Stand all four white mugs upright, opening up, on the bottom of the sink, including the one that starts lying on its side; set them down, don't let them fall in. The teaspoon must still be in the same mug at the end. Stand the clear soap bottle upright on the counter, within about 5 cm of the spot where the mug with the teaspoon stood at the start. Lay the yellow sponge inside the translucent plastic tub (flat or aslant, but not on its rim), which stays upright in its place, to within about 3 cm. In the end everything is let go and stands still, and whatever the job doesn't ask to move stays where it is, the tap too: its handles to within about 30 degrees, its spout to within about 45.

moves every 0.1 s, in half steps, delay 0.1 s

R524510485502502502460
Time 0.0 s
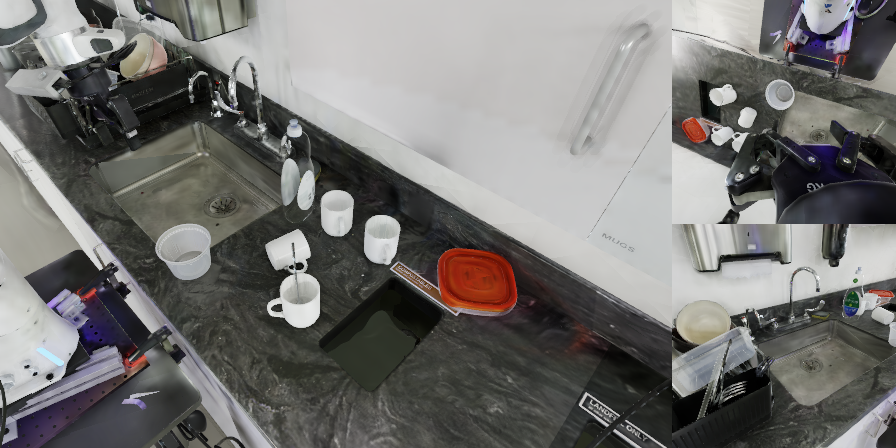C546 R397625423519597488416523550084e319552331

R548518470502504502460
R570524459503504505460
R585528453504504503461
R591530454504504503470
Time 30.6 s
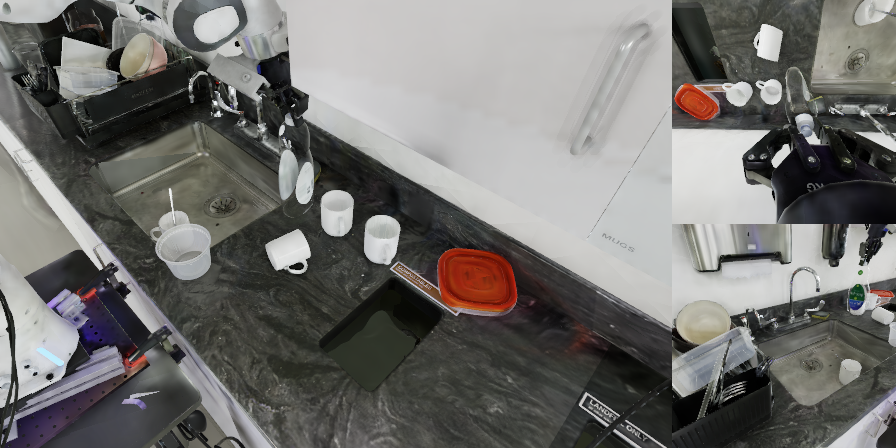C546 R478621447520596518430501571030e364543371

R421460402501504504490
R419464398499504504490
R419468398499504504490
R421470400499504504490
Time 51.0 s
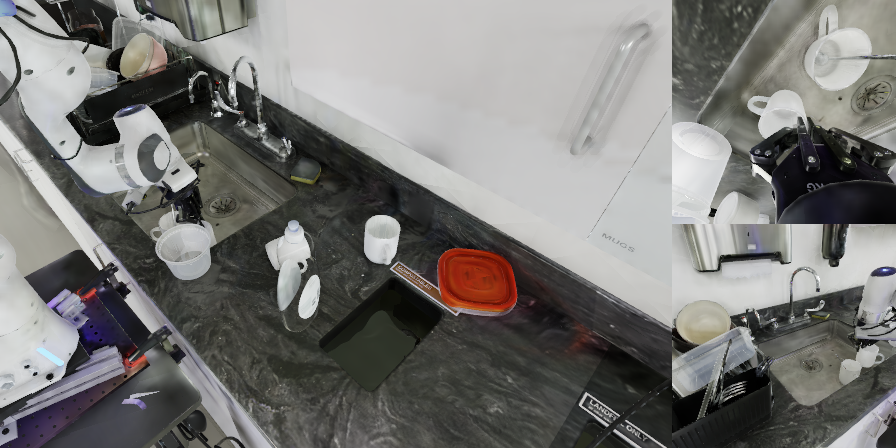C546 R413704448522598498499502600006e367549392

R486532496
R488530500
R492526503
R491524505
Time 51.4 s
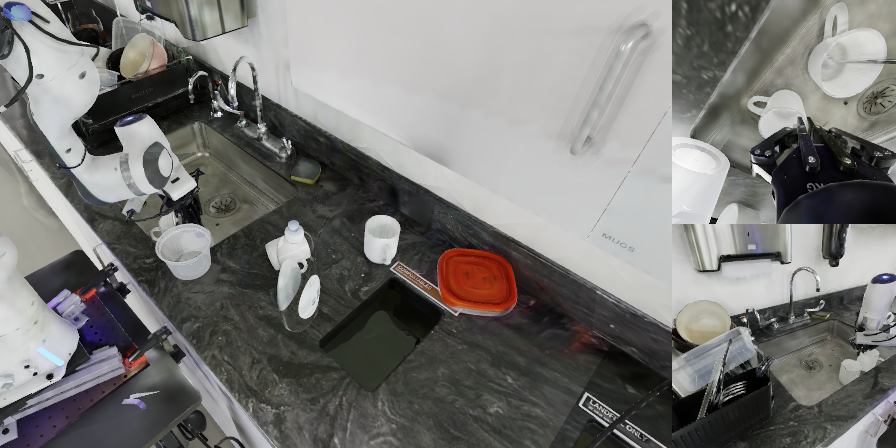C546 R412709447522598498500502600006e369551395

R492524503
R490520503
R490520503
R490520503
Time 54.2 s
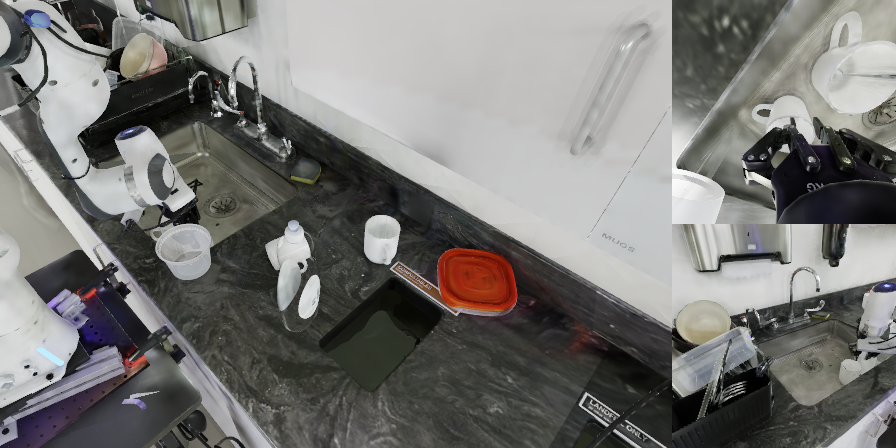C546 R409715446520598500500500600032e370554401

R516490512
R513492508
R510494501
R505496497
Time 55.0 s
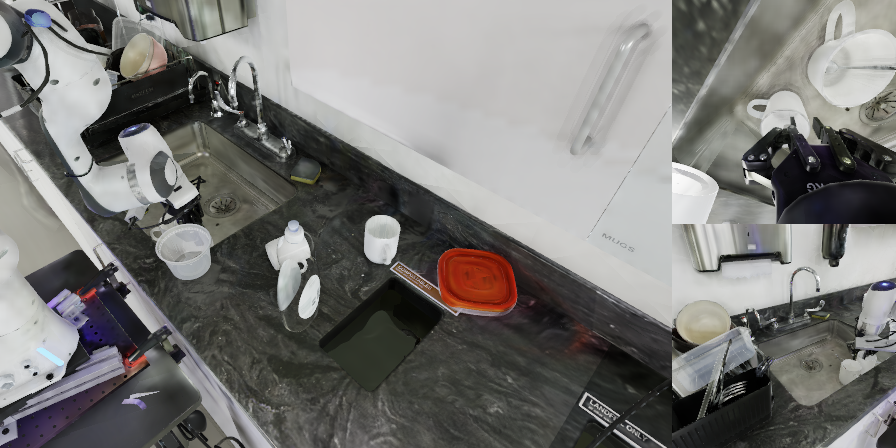C546 R411714447520598500500500600032e370554399

R526384504495496509540
R554372501491490519540
R586382492488486529540
R611396487487482535540
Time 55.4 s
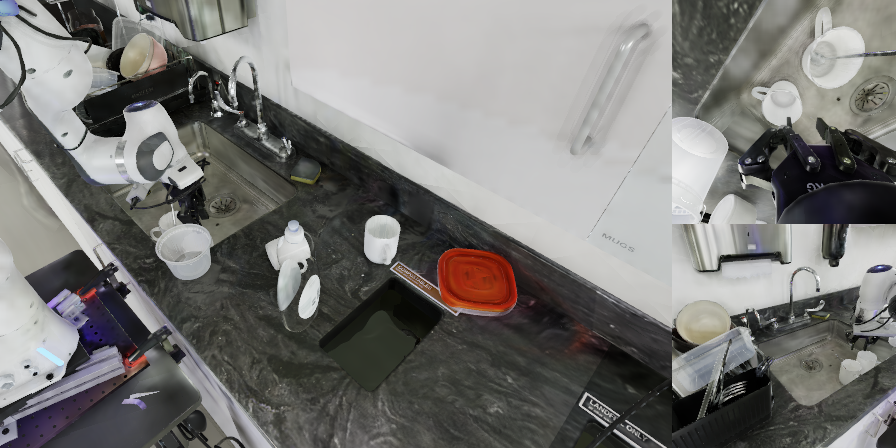C546 R416698449513599495498505600053e368548389

R611418483489480533531
R603440482490482529522
R588460480491484525513
R580470475491486521500
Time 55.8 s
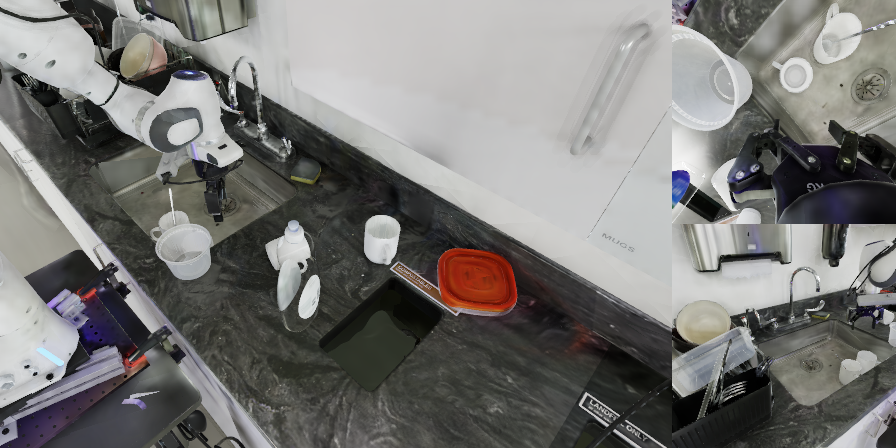C546 R432684444498600491487509599084e368546383

R583478471491486519500
R585482467491488519500
R590482462491490519500
R595484458493490519500
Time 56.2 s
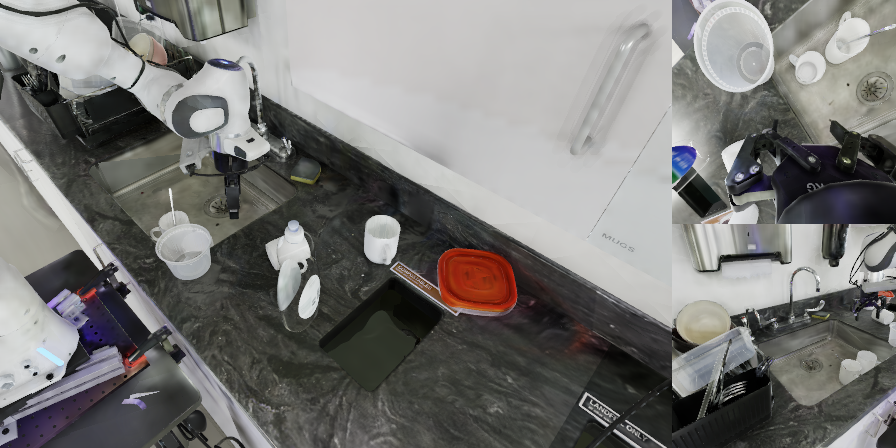C546 R440679439490599487479510597084e372547382

R597484459494490517500
R599486457492488517500
R598488459489488519500
R600490461489488519500
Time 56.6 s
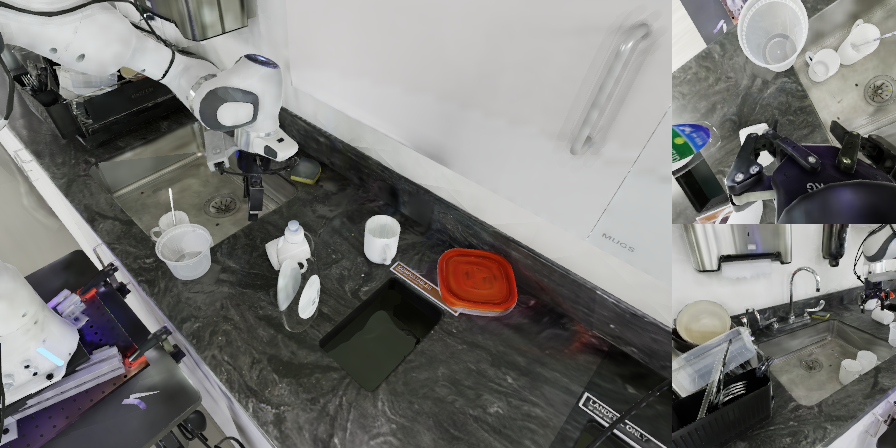C546 R453673431480597483470510595084e379550384

R606496464487488518500
R612502465485486520500
R611508469483486518500
R594516477484488512500
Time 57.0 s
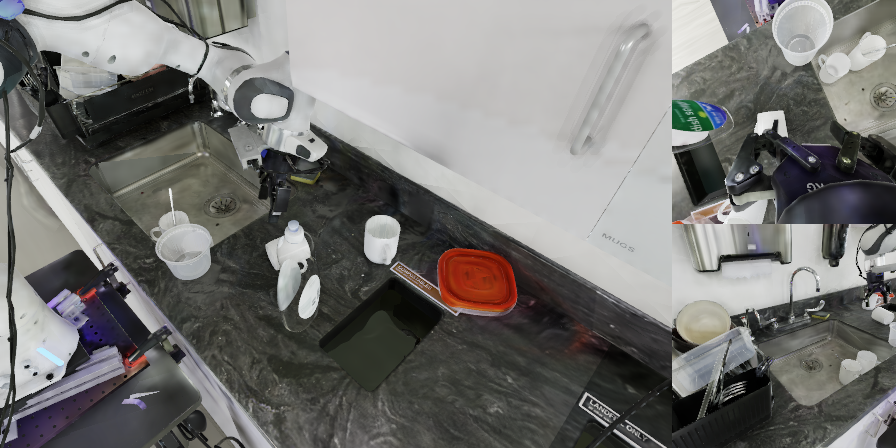C546 R464669425471593478462509592084e388556387

R588522480483490510500
R579522481481490507500
R576520478479490505500
R572520478479490503500
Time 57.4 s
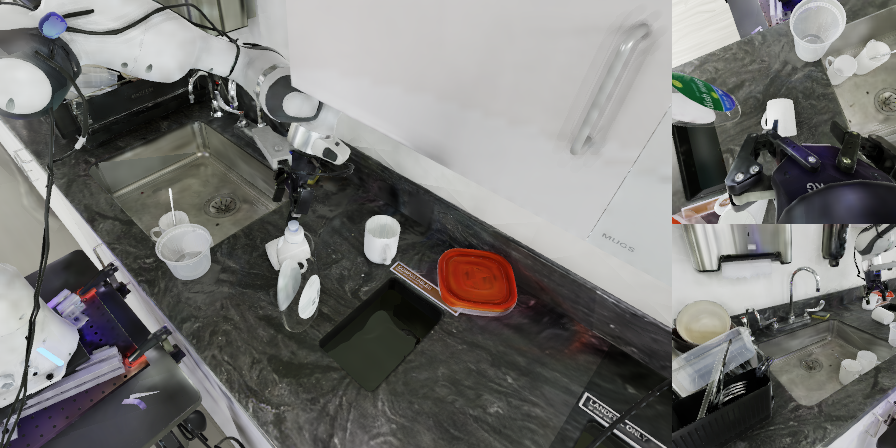C546 R472669424465590474456509589084e396564390

R566520477482492502500
R558522478482494500500
R550524477484494498500
R546526476484494498500
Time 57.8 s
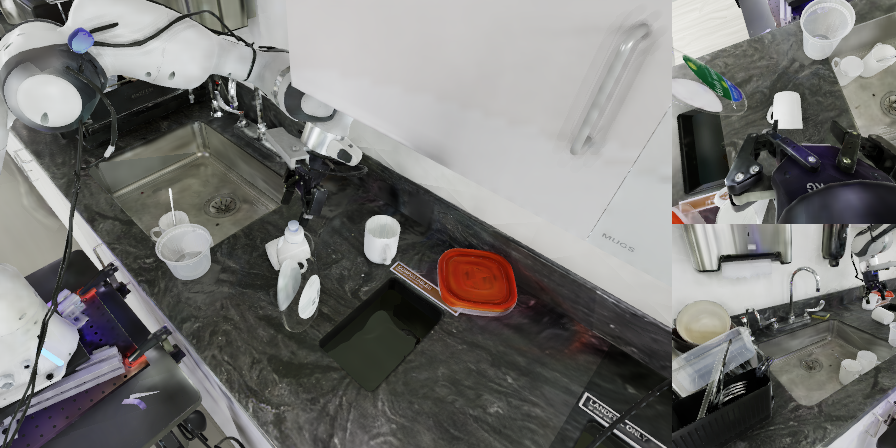C546 R476670423463588469453511587084e401569393

R542528475484496498500
R542528473484496498500
R537524477484496496500
R535520479487498494500
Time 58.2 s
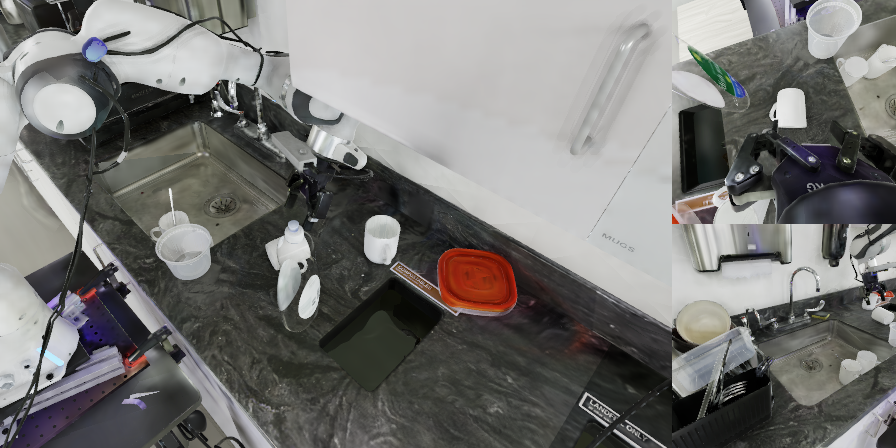C546 R478672421461586467450511586084e404572394

R531516482487498492500
R529514482487500492500
R527512481487500492500
R525514481487500492500
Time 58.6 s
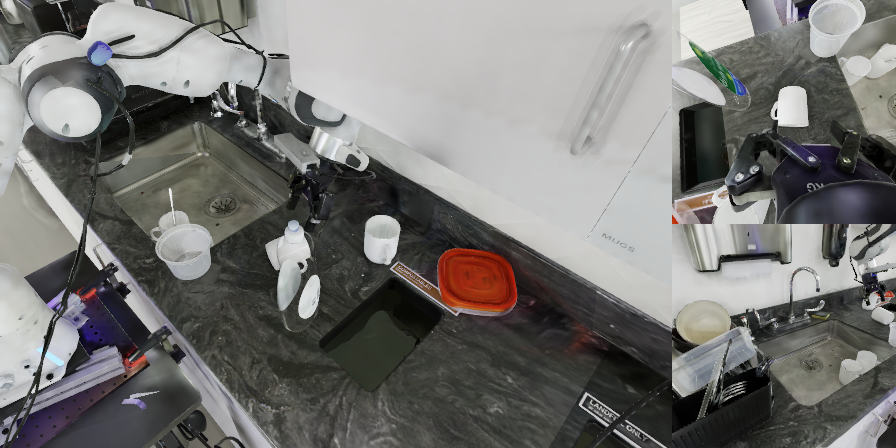C546 R479672421462586466450512586084e405574394

R520514487489500494500
R513512494493500495500
R508506501494502497500
R503500505
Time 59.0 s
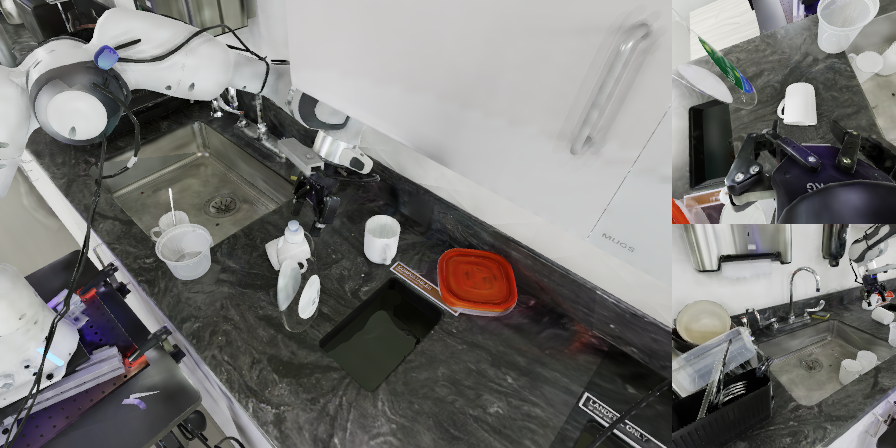C546 R482674419464585462450516585084e406576395

R500496502
R498496500
R498496498
R496498497
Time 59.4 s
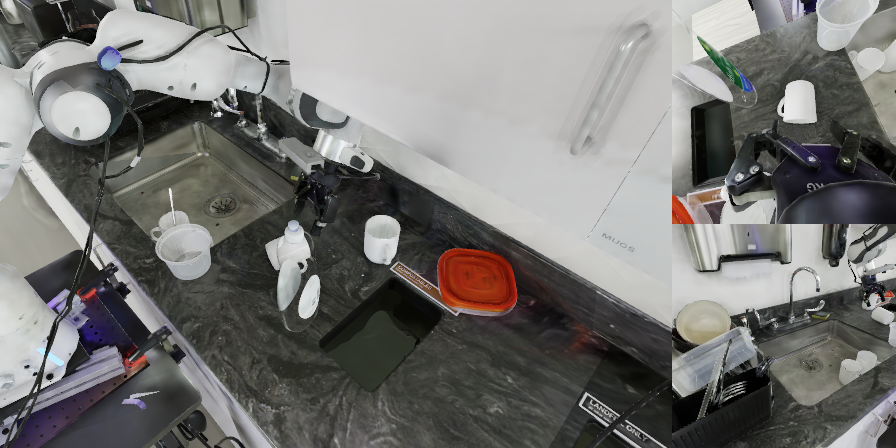C546 R482674419464585461450518585084e406577396

R496498497
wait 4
R487522490
R478544481
R473558474502498500500
R476564472
R479556475
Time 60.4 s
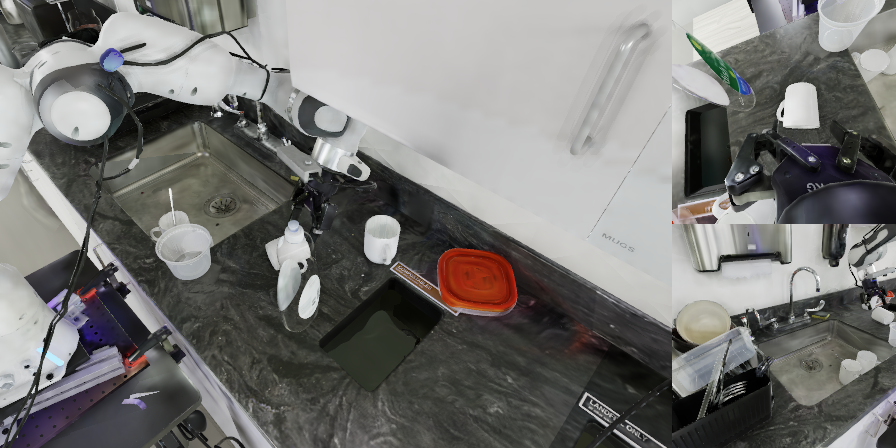C546 R479681416462584461450518585084e406577396

R481546477503498494500
R484534482503498494500
R488524484503498494500
R491512491503498494500
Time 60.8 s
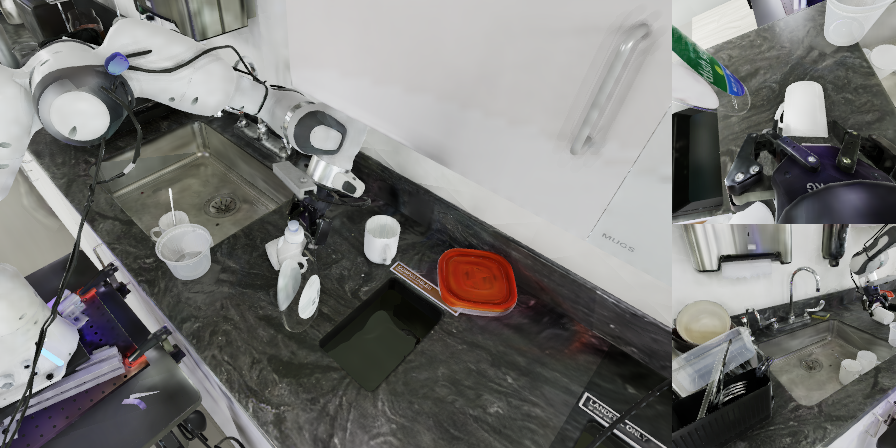C546 R477687414462584460450518585084e406576396

R497504494505498495500
R499500496505500495500
R500500498505500495500
R500500498505500495500
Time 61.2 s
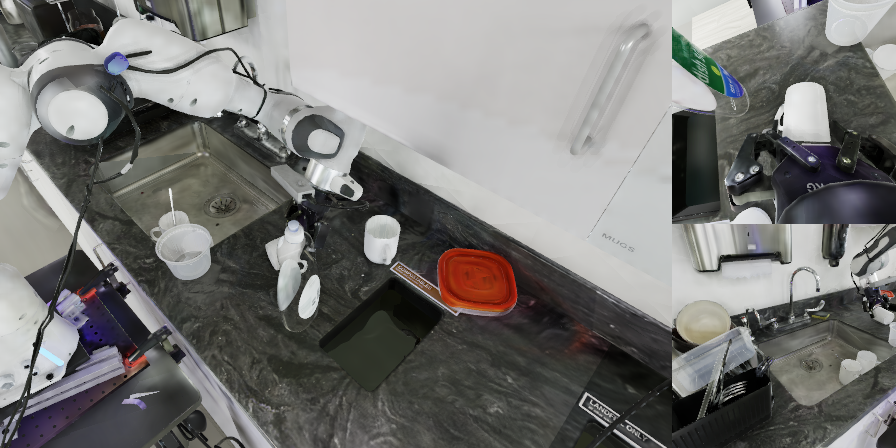C546 R476688413462584460450517585084e406576395

R500502498503498494500
R498500498503498494460
R498500498503500496460
R498498500500500498460
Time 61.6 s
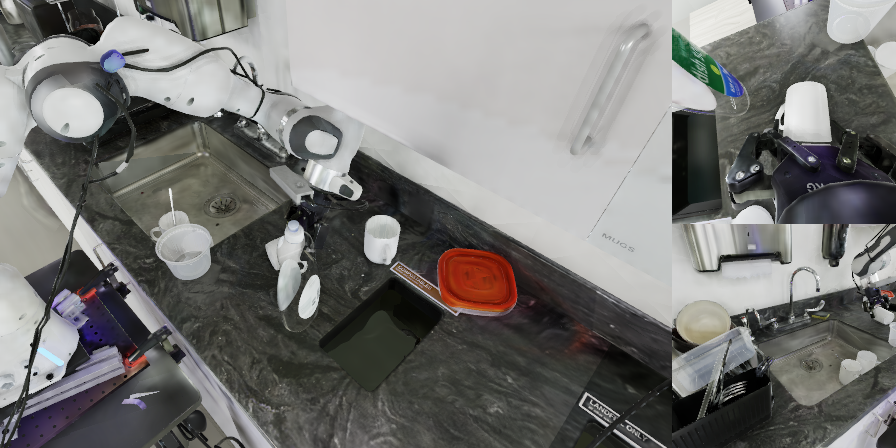C546 R476688413464585461450517585071e405574395

R498498500500500500460
R500500500500500500460
R502500502500500500460
R502500502500500500460
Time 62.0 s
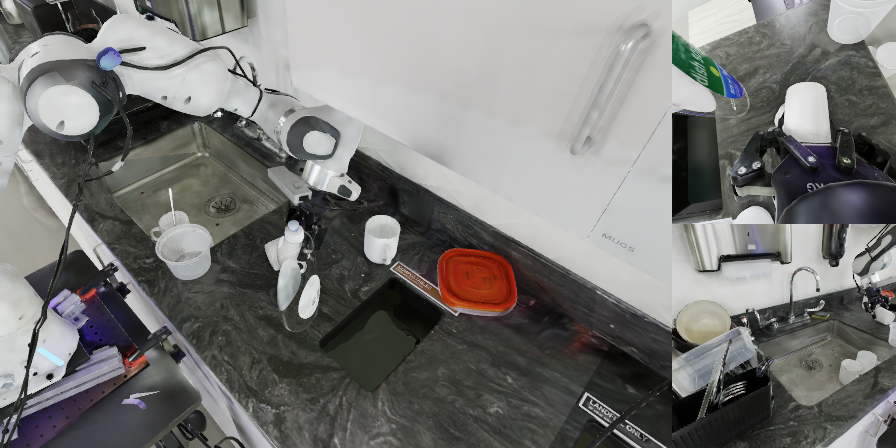C546 R476688413464585462450517585070e404573394

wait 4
R502482502
R502466502
R497454508500502498490
R490444513503504496490
R487454508
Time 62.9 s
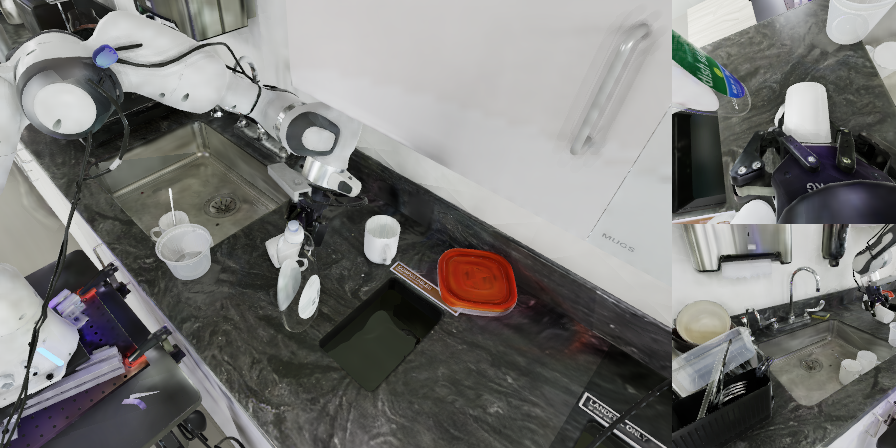C546 R477684414467587463451517585070e403572394

R483468504
R482482498
R484492496
R484494496
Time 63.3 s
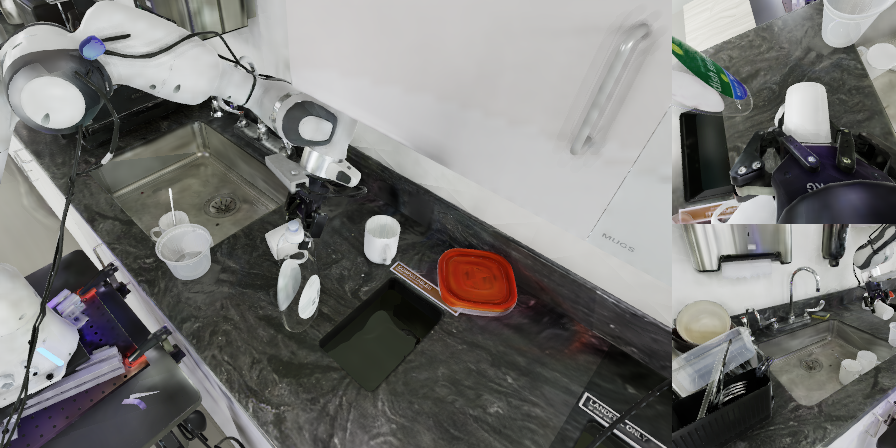C546 R477681415468587464451517586070e401570393

R486494496
R488492498
R492492499
R496494501
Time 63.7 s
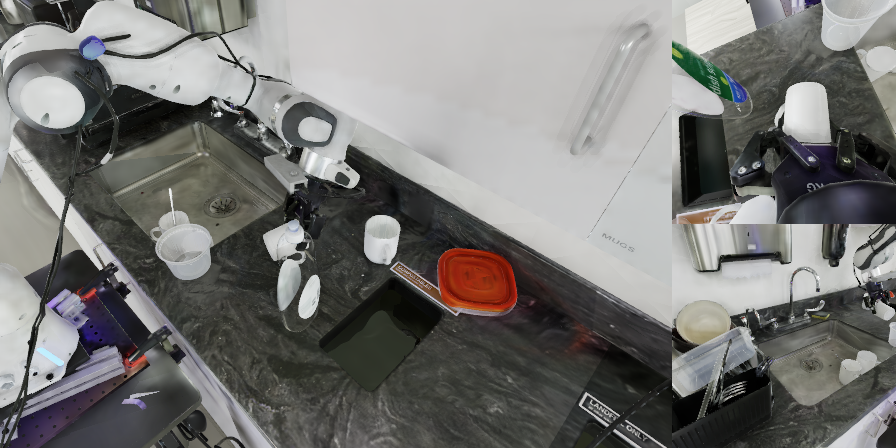C546 R475681414466587463451517586070e401569393

R498496502
hold
hold
hold
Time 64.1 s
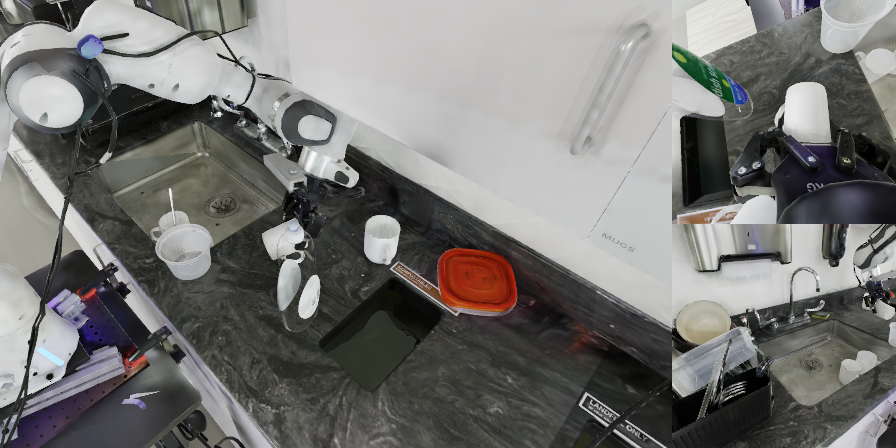C546 R475680414466586463451517586070e401569393

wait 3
R487492520505508493490
R472484541508514485490
R457478561513520476490
R448476572517522468490
R439478574517524462490
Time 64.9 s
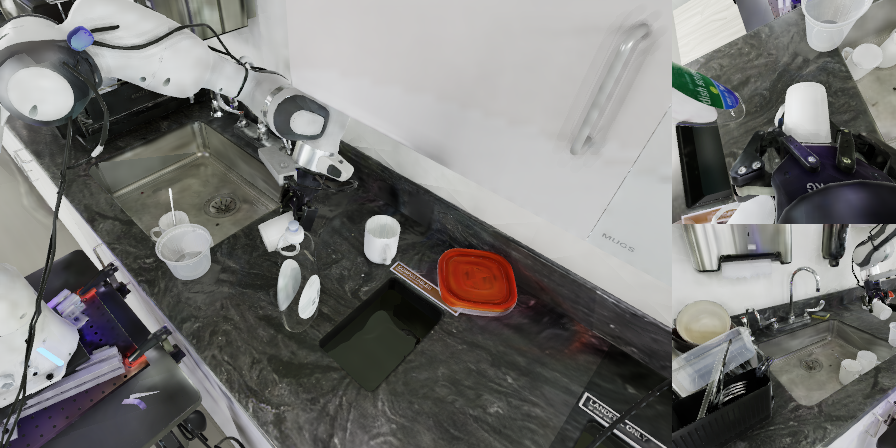C546 R471678422470590469461517590070e396564392

R433482574518524460490
R430488571518526458490
R428492571518526458490
R430496569518526456490
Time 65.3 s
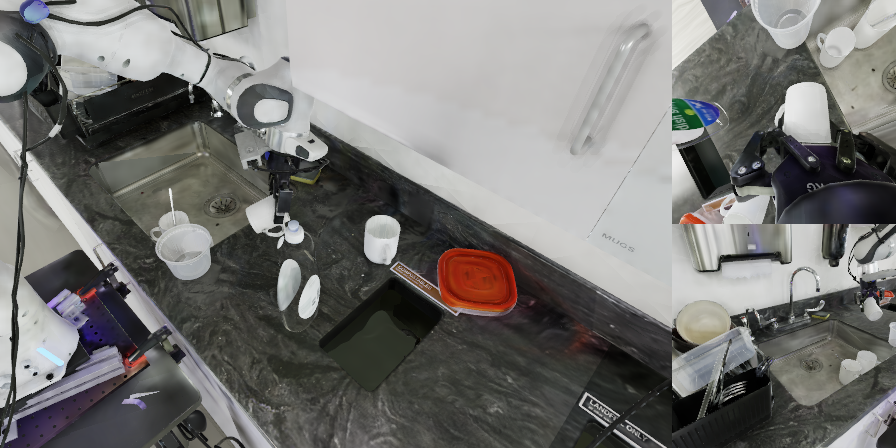C546 R464676433483596478474517595070e386556390

R432498569516526454490
R436502566513526451490
R438504566511524449490
R442508571509524449490
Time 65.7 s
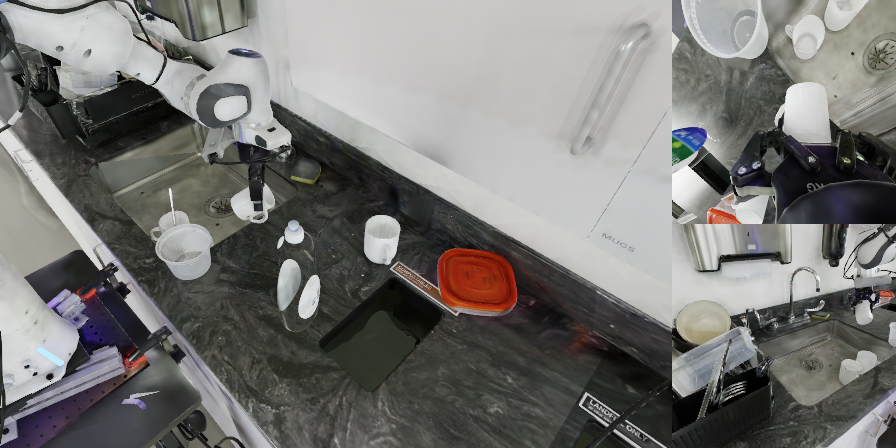C546 R452677445503599486495515599070e375550387

R445510575507524448490
R451516578505526450490
R456520583505526452490
R464524588502526454490
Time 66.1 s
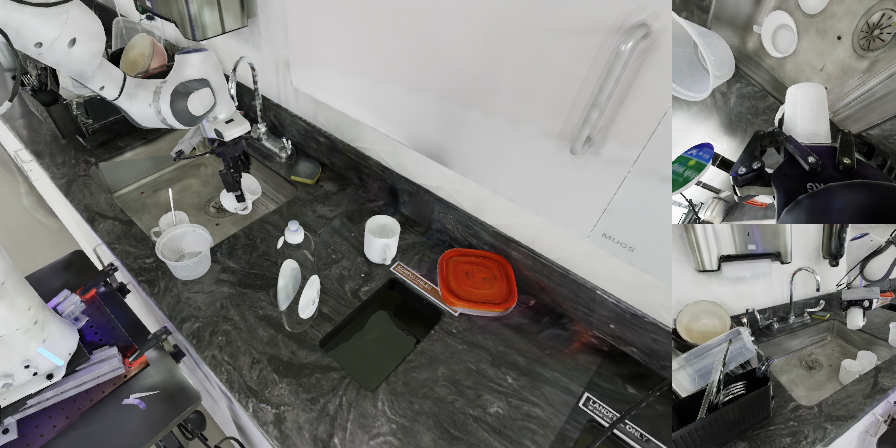C546 R443679455525595483514514598070e369549389

R471532591500528456490
R479544592494528457490
R487550593488528456490
R495558596486528454490
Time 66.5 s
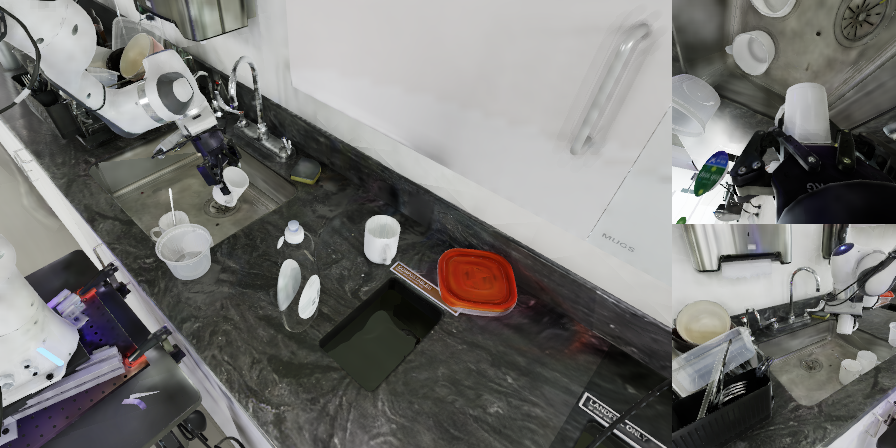C546 R436682464539589478530510595070e366551396

R501564597484526451490
R507572584483522447490
R510578574481518445490
R517588555482510443490
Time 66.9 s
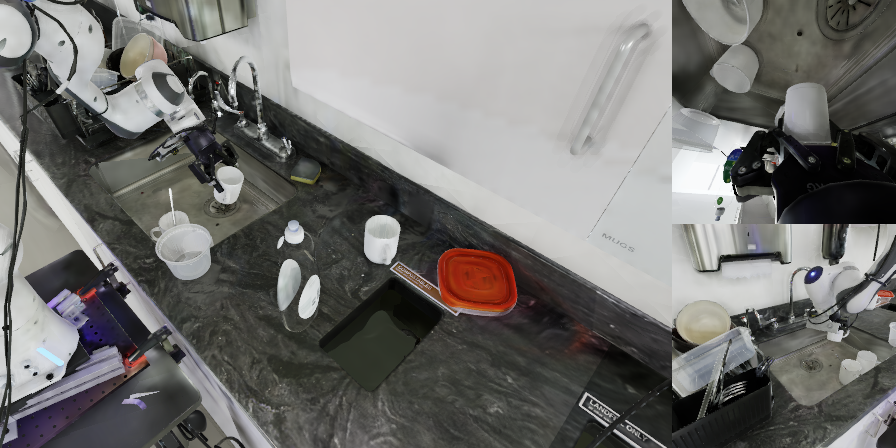C546 R431691474555574462548508587070e364562414

R519596541484502443490
R522596527486496452490
R524588519489494462490
R524568517492492473490
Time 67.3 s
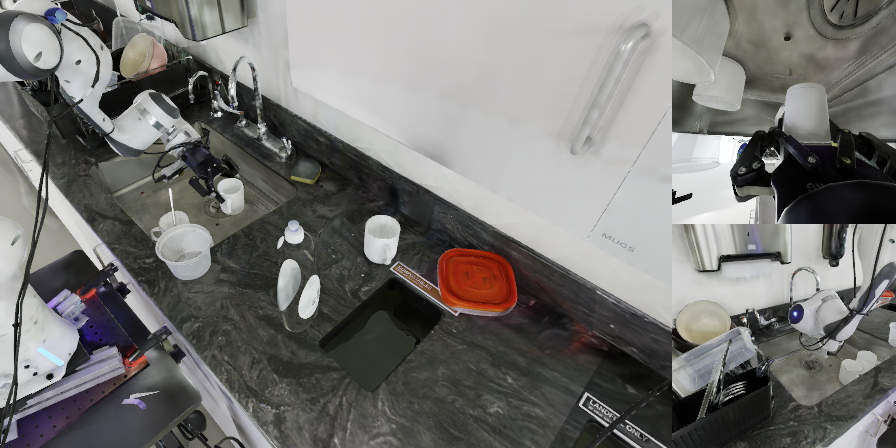C546 R431704475569557456552502585070e360576427

R524554519494492483490
R519542521497494490490
R515536522497494494490
R513530522497494494490
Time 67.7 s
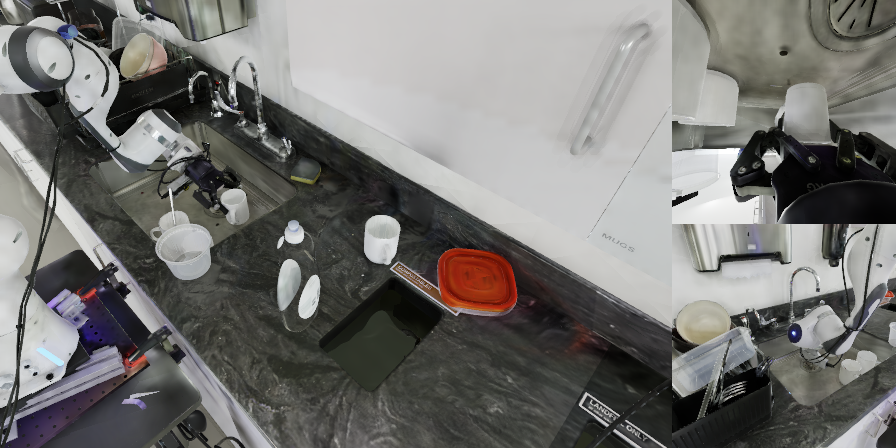C546 R432710475573552455552500585070e359583432

R509530519497492495490
R508532517497492495490
R508532515497492495490
R508534517496492497490
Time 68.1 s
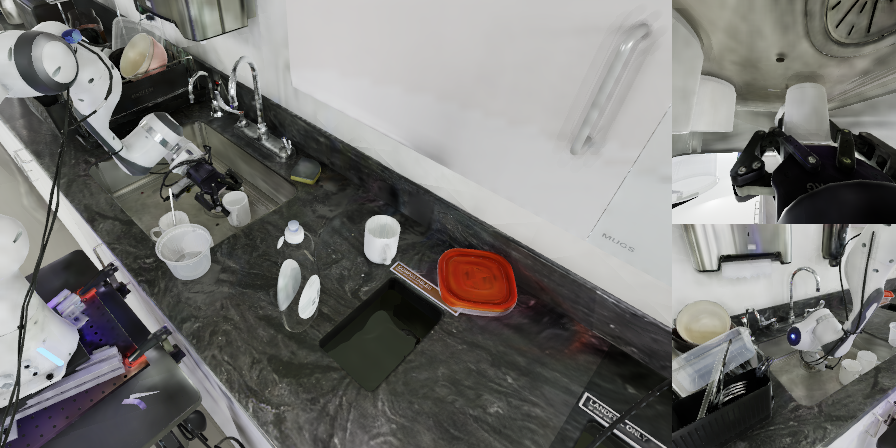C546 R433712476573551455553500585070e359585433

R508532517496492497490
R508528517498492498490e492530515
R508522517498492498490e490526513
R506520517498492498490
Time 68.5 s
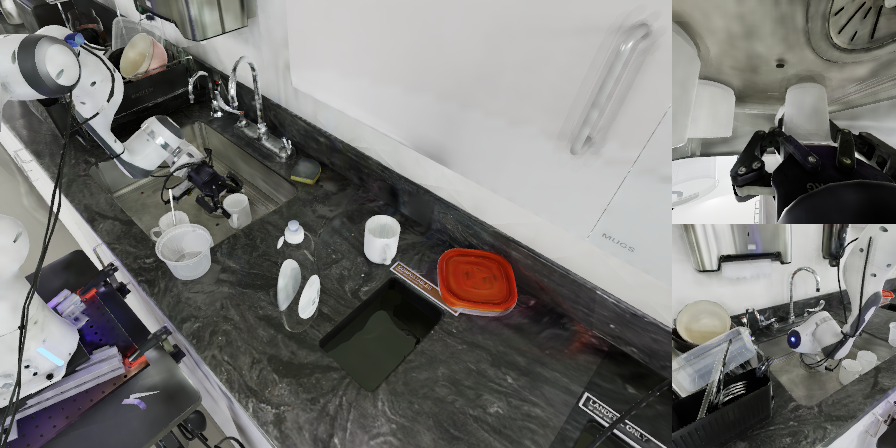C546 R433714475574550455552500585070e358587434

R502522518500494500490
R502524518500494502490
R502522514
R503516510
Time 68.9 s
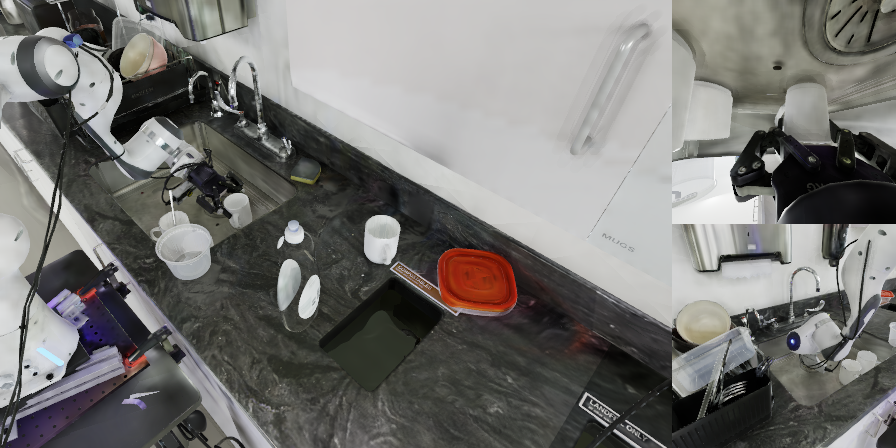C546 R433715477575550456551499586070e357588435

R503508506
R501504504
R500504502
hold
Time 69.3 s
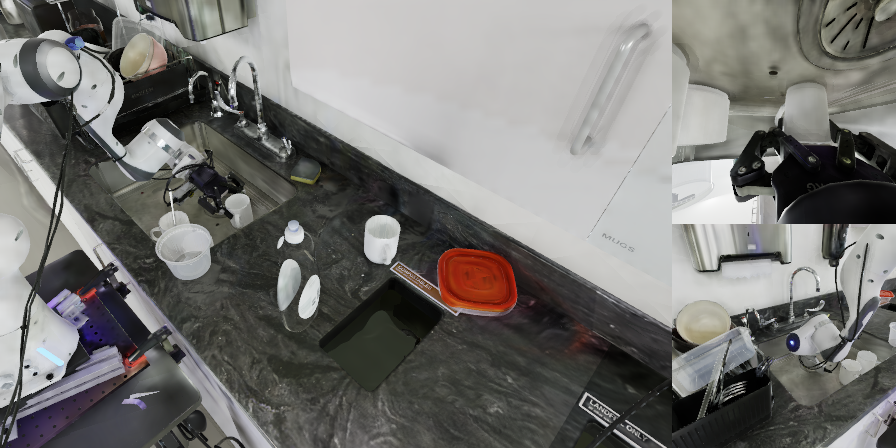C546 R434716478575550457550499586070e357590436

hold
hold
hold
hold
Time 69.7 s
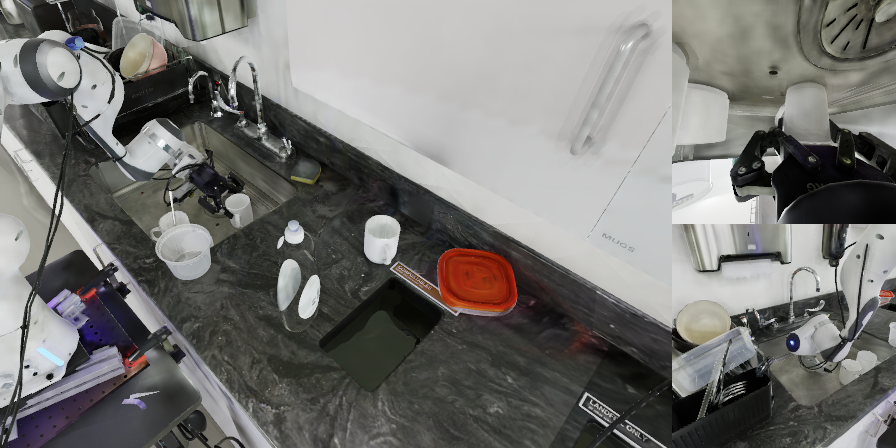C546 R434716478575550457550500587070e357590436

hold
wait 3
R498504498500500500514
R498504498500500500514
R498504498500500500514
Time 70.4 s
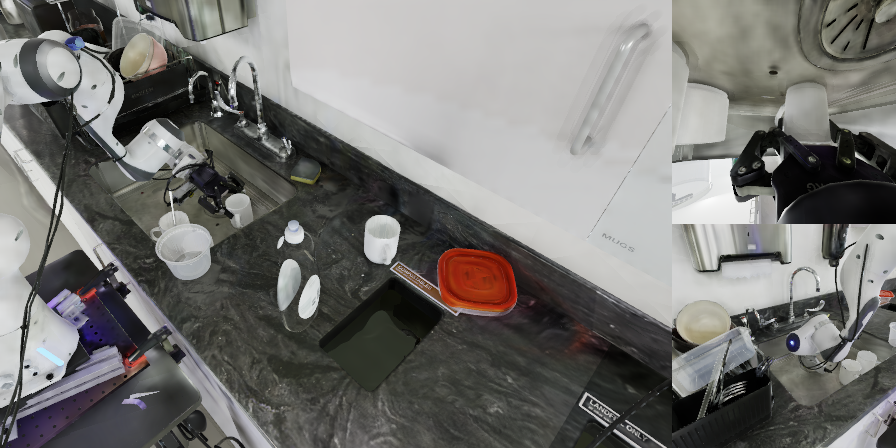C546 R434716478575550457549500587073e357590436

R500500498500502500508
R500492498
R502488502
R502488502
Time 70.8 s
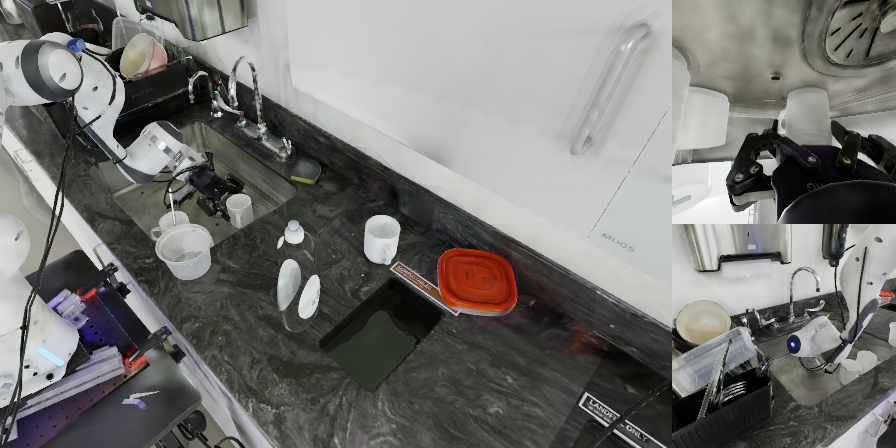C546 R434718478575550457549501587084e357591436

R502488500
R500490498
R501492494
R499492494
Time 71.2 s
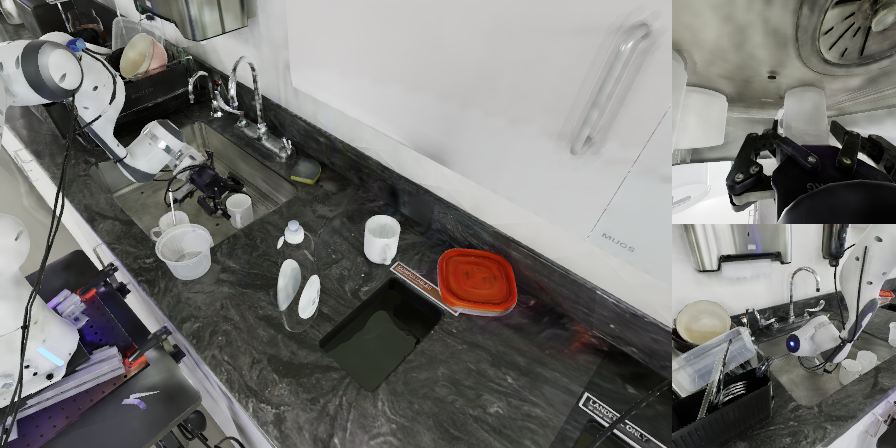C546 R434717479575550457549500587084e357590436

R479480505
R459468517
R437458530
R422452536
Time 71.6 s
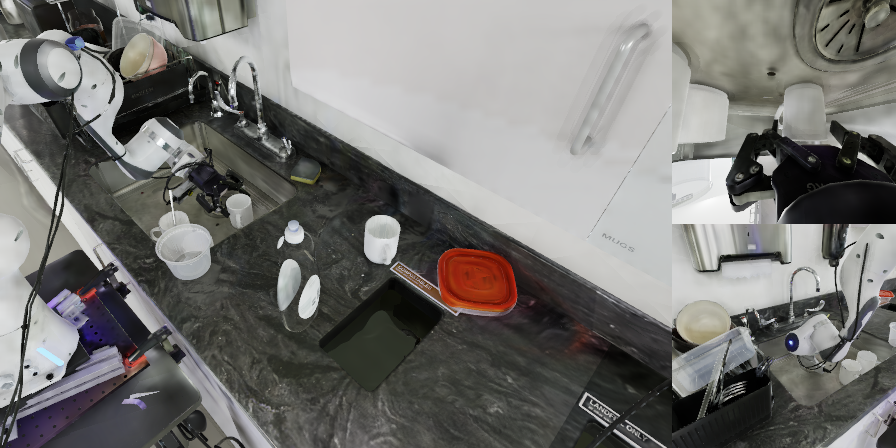C546 R431714481575550457549499587084e357589435

R431448521507506511500
R447448505513510520500
R475450478522516529500
R494452459529518538500
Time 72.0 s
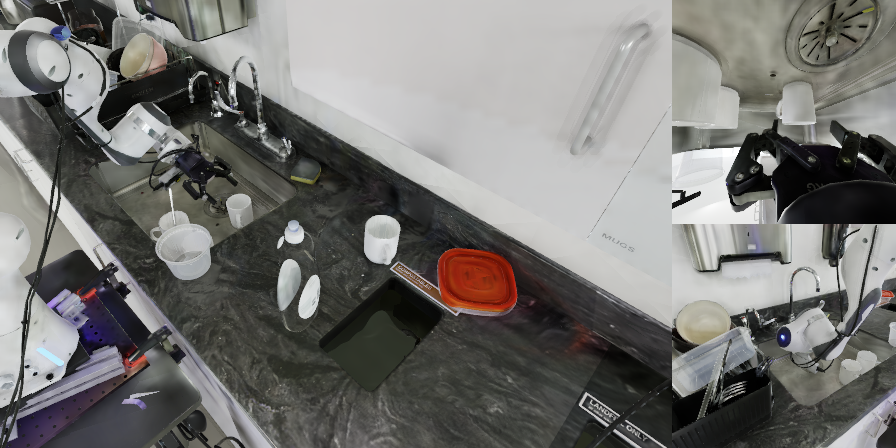C546 R423706485572555458553496585084e356582431

R501460448536518543500
R504464442540518546500
R498466439542518544500
R492468438543518542500
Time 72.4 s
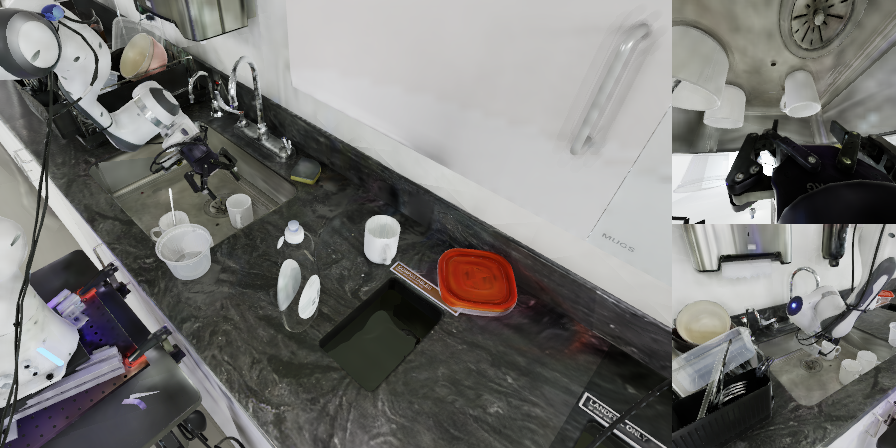C546 R427701480558572462562491578084e361571423

R488470440545518539500
R488472442545518537500
R490474442546518533500
R493474445548518531500
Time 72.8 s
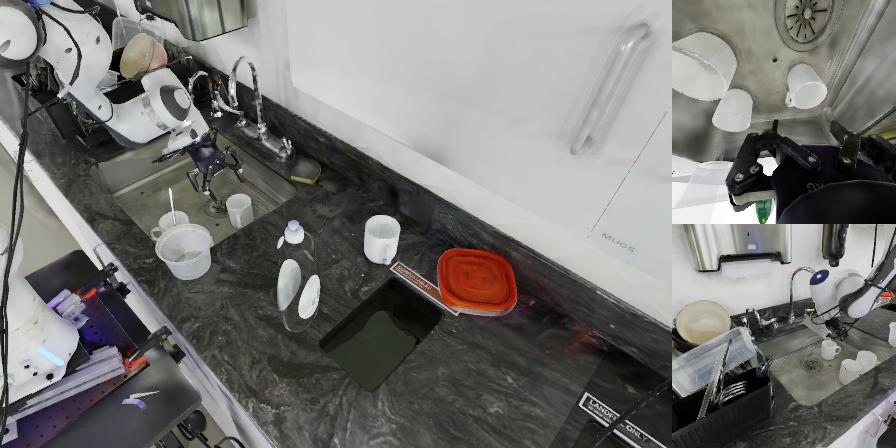C546 R430696472540589476573486567084e367558408

R497474449549520529500
R501474452549522529500
R508474459549524527500
R515474468547526523500
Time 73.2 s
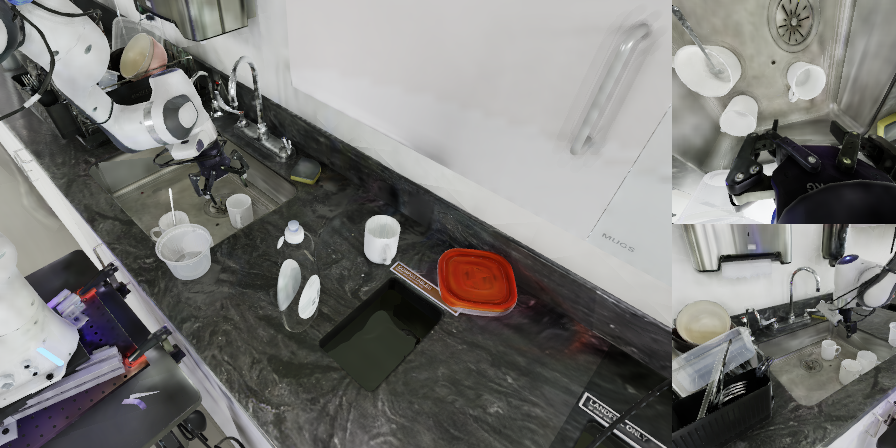C546 R433692465525597494583482553084e369552396

R525474479546528520500
R532474488544530520500
R540474499544532518500
R550474507542534516500
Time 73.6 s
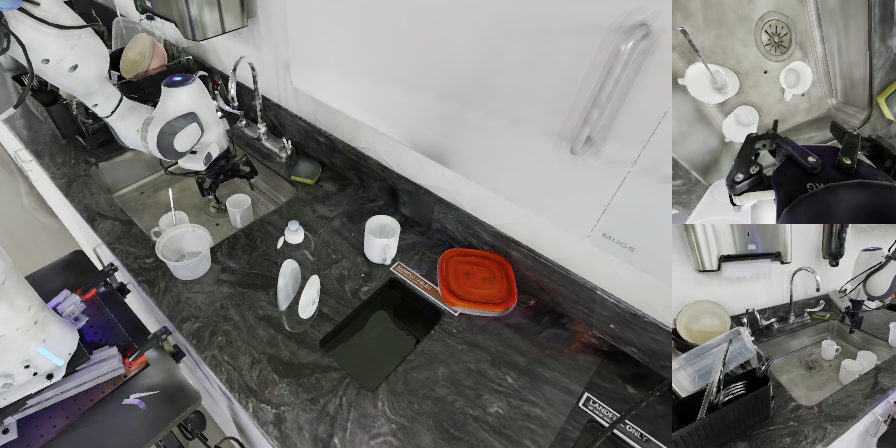C546 R437689462515598510591482537084e371550390

R559476514541536514500
R566476521539536513500
R575476530537538513500
R583476540537538513500
